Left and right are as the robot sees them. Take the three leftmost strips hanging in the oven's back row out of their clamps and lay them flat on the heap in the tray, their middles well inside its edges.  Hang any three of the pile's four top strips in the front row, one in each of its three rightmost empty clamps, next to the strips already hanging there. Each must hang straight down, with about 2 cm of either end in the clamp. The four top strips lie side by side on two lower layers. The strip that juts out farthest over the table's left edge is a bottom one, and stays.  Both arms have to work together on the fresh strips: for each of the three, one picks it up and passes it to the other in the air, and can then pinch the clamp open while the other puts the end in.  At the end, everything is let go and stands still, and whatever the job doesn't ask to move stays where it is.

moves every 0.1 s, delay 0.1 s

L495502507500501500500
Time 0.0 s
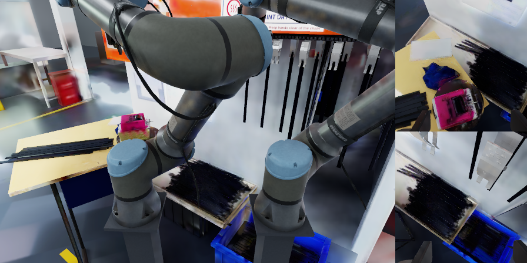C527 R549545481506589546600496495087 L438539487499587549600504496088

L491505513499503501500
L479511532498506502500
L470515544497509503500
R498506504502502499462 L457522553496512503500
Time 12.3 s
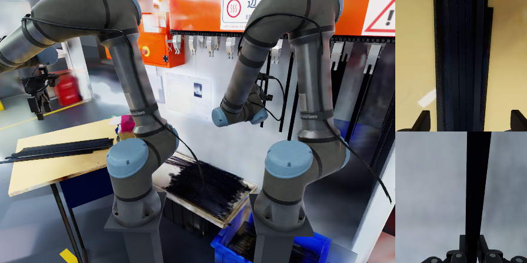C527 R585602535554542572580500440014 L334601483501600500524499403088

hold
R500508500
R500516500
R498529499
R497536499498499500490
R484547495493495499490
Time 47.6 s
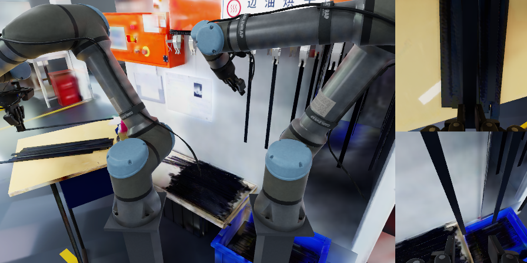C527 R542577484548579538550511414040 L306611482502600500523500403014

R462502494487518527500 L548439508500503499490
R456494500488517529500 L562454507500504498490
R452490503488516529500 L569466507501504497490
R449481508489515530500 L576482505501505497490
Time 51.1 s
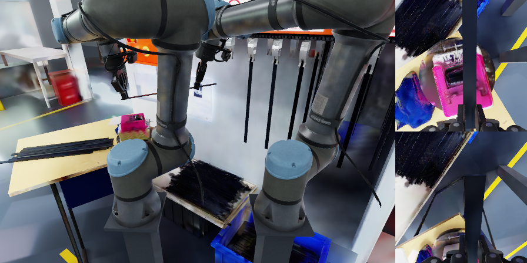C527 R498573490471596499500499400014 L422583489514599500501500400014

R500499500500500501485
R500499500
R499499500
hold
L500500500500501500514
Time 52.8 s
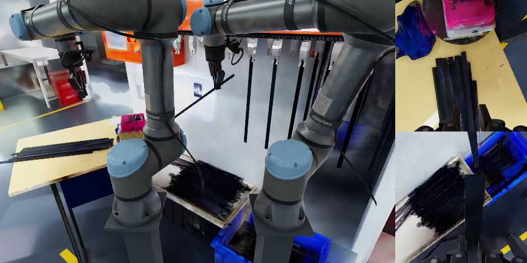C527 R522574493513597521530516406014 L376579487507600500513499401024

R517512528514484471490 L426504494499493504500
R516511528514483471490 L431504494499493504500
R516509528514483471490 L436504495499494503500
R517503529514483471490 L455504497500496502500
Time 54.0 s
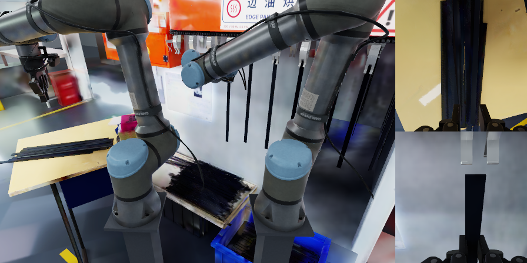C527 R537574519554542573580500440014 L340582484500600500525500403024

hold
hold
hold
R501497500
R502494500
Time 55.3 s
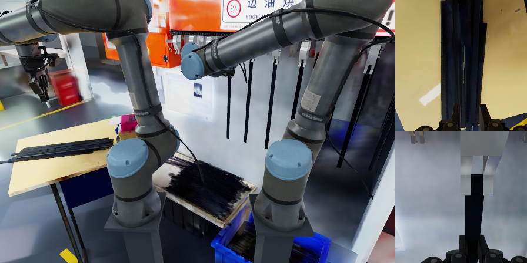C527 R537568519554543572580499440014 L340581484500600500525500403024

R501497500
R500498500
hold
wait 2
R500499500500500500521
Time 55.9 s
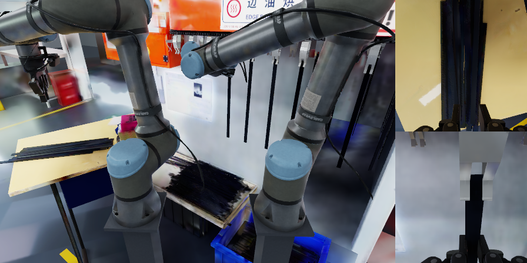C527 R537567519554543572580499440014 L340581484500600500525500403024

R500499500500500500521
R496500495500500500521
R493502490500500500512
R484504478
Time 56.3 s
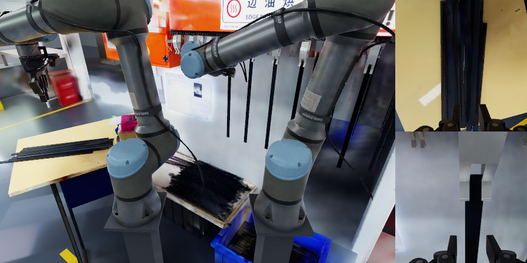C527 R537567518554542572580500440036 L340581484500600500525500403024

R479506469
R486505460
R498504457
R507502466
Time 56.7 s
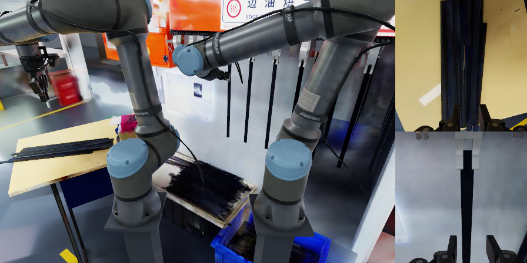C527 R531568506554542573580500440035 L340581484500600500525500403024

R507502477
R505502491
R502502496
hold
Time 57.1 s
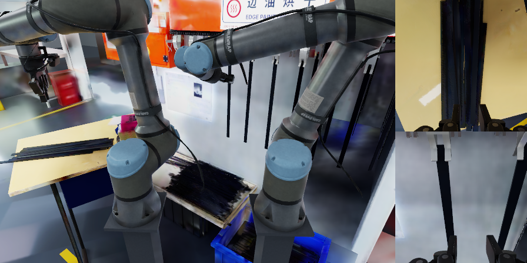C527 R533568499554542573580500440035 L340582484500600500525500403024

hold
hold
hold
hold
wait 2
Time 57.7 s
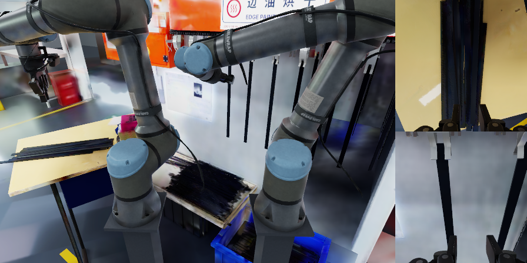C527 R533569499554542573580500440035 L340582484500600500525500403024

hold
hold
hold
hold
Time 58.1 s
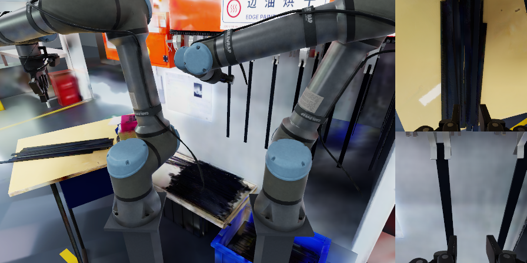C527 R533569499554542572580500440035 L340582484500600500525500403024

hold
hold
hold
hold
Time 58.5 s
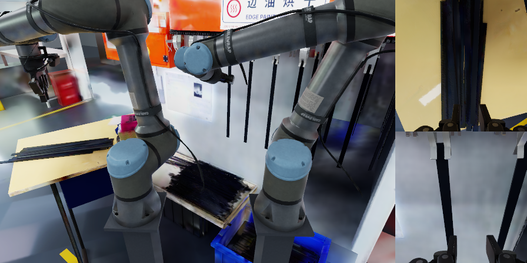C527 R533569499554542572580500440035 L340582484500600500525500403024

done
